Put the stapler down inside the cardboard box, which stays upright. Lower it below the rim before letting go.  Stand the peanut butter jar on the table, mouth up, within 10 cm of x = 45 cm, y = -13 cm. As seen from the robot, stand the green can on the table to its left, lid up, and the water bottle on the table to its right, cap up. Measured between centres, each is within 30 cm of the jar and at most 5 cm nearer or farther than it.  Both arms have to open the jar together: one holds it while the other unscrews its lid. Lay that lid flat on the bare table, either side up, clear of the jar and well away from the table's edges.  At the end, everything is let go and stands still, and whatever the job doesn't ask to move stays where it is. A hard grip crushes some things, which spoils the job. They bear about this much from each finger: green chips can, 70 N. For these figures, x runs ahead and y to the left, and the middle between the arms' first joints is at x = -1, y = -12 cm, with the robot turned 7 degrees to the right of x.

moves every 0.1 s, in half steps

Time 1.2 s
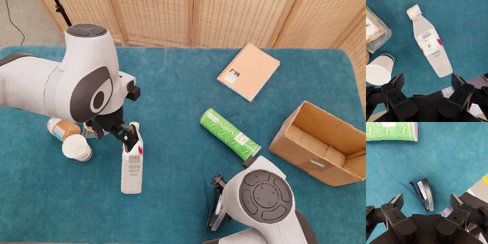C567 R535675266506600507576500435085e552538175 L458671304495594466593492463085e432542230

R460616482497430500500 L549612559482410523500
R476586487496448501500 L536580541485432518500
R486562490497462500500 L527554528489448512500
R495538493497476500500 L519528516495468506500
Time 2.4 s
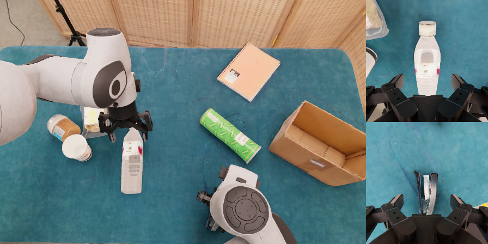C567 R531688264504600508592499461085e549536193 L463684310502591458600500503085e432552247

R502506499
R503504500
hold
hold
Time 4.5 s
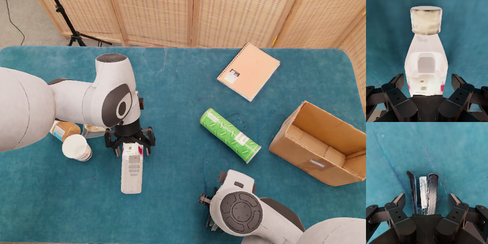C567 R532701263504600508592499461078e549541215 L464700303502589455600499504085e433557253

R495532513 L495532486506502501500
R492516510501498502460 L495518493506502501460
R491506509503498500460 L495510496507502503460
R493500507503498500460 L495508496507502503460
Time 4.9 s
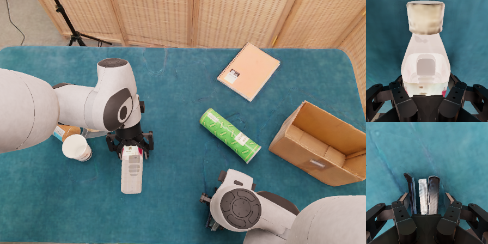C567 R532704264504600507592499461056e549544222 L464702302502589455600499504062e434558254

R493498507503500500460 L495508496507502503460
R495498506500500500460 L493508497506502501460
R495500503500500500461 L493508497506502501460
R495500503500500500460 L493508497506502501460
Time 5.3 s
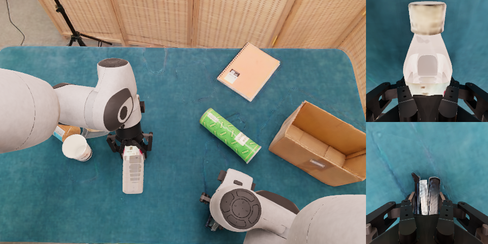C567 R532704265504600508592500461040e549544222 L464702302502589455600499503053e434558254

R495500503500500500460 L493508497506502501460
R497500502 L493508497506502501490
L493508497506502501490
L493508497506502501490
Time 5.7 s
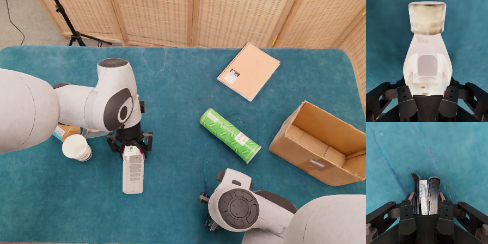C567 R531704265504600508592500461040e548544222 L464702302502589455600499503053e434558254

L493508497506502501490
R503492500 L493500497506502501490
R503486500 L493494497506502501490
R504466499499506498490 L495474496510506498490
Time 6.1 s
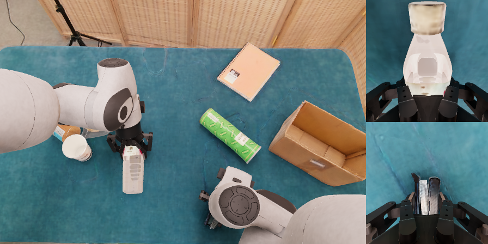C567 R531703266503600507591500459040e548543221 L464702302502589455600499503053e434557254

R505450494499514498490 L498454497514510492490
R520422491499534498490 L506426491522522479490
R536398489499548496490 L516404481529534468490
R564380494500570493490e497452304 L531392468539544455490
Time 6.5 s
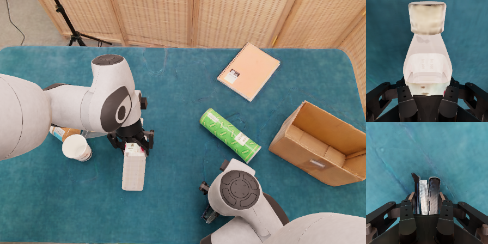C567 R531698269503600502583499444040e547541213 L468695304508592463599489493053e433552247

R580370500501584492490 L538390456548552447490
R596368511501592492490 L550398445555554442490
R608374517501598492490 L557410438557556442490
R623382528500602490490 L568426440560554446490
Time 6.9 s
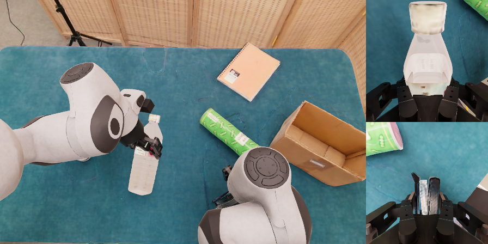C567 R543682272507600498549495413040e548537194 L481680299533592481585462464053e433542229

R633388539500602490490 L578438445560550450490
R635396546500602493490 L593452454561546452490
R636402551500602493490 L604462461563544453490
R635412552500604493490 L617472469562540456490
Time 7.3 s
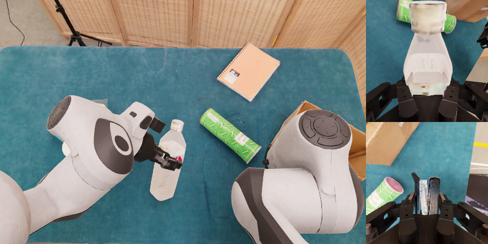C567 R562668280508600494499494400040e549536188 L499672293558581497561454435053e436539217

R631418554499604491490 L625480473562538459490
R626434558500604493490 L631490478562534463490
R625450563500602493490 L636500485563530465490
R620470567498602494490 L635512493563528468490
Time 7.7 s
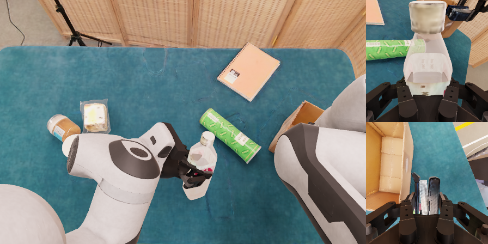C567 R581657289506600493449497414040e551537192 L521667288576564510539467414053e439540218

R619482568498602494490 L634522499564526469490
R610498566498602497490 L616530504559524473490
R605506566500602497490 L599532506554522476490
R591512556499592498490 L569530510545518483490
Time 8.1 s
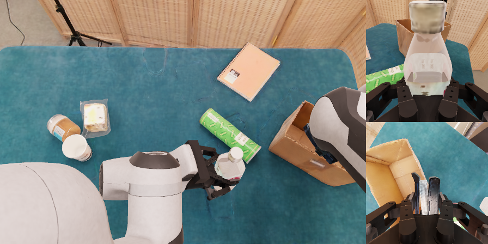C567 R596657299504600492413499450040e557538204 L538669286586548516525489404053e443543228

R578512548500584500490 L544526513535512487490
R557508533500564500490 L521518512523508494490
R541500523500548500490 L510510510515504497490
R524492510499530498490 L503504508509502499490
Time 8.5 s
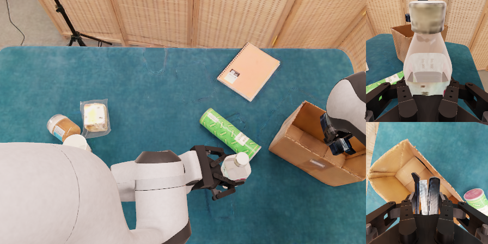C567 R605661305501600492402499478040e562541213 L542671287589543517520497402053e444546235

R514486502499518498490 L502502506507500500490
R508482497499510498490 L501502504507500500490
R507482495499508498490 L501502504506500501490
R507482495499506498490 L502502503
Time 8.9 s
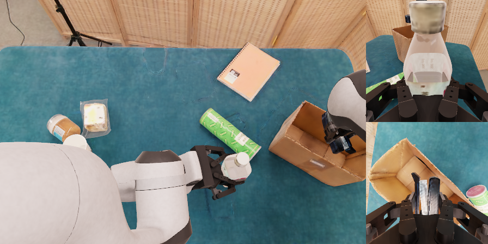C567 R605661305501600492402499482040e562541214 L542671287589543518520499402053e444547235

R505482494499506498490 L501504502
R505484494
R505486494
R503490493
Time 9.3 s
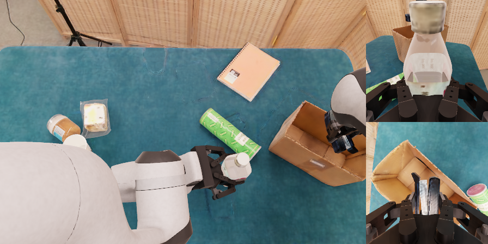C567 R606660305501600491401499485040e562541214 L542671287589543518520500402053e444547235

R498492494
R497494495
R497496495
R498498494
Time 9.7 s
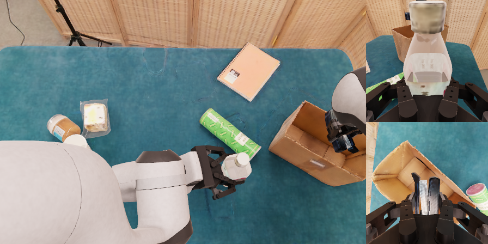C567 R606659305501600492401499485040e562541213 L542672287589543518520499402053e444547236

R501500494
R503502493
R503504493
R501504494
R501502494
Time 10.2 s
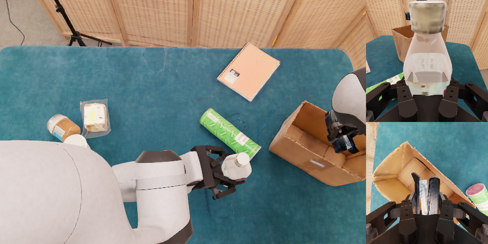C567 R606659305501600491401499485040e562541213 L542672287589543518520499402053e444547236

hold
hold
hold
hold
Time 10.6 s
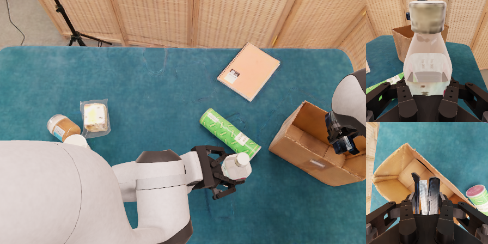C567 R606659304501600491401500484040e562541212 L542672287589543518520499402053e444547236

hold
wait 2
R502510503
R503520505500498500490
R506548505500496500490
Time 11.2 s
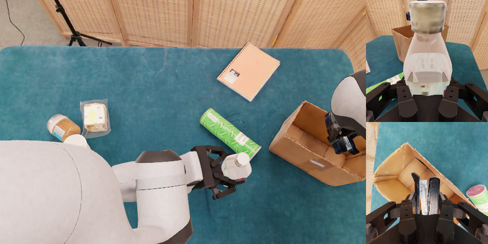C567 R606659304502600492401500484040e562541213 L542672287589543518520499402053e444547236

R507574507
R509606509
R508630511
R511644512 L498504501
